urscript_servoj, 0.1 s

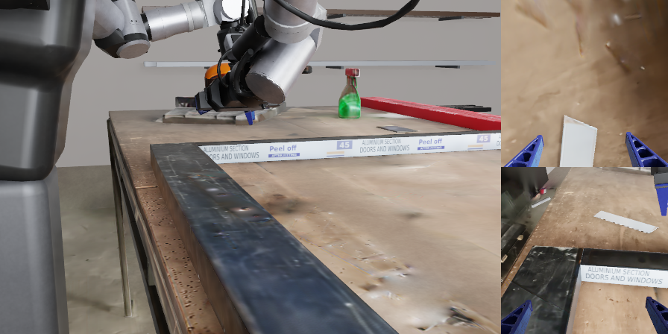R joints -98 -40 105 -95 -31 -25 -40, 309 180 137, -16 94 -29, 99 17 0, 91. L joints -38 67 -4 -70 64 91 113, 439 493 79, 25 -3 -97, -32 -95 -5, 66. Camera 114 -859 249, 23 95 -21, 97 -23 0
servoj([-1.7033, -0.6991, 1.8377, -1.6553, -0.5325, -0.4420, -0.7055]) # right
rq_move(31) # right
servoj([-0.6628, 1.1609, -0.0635, -1.2145, 1.1242, 1.5953, 1.9703]) # left
rq_move(92) # left

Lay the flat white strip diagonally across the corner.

rq_move(32) # right
servoj([-0.6539, 1.1763, -0.0737, -1.2002, 1.1377, 1.6110, 2.0026]) # left
rq_move(94) # left
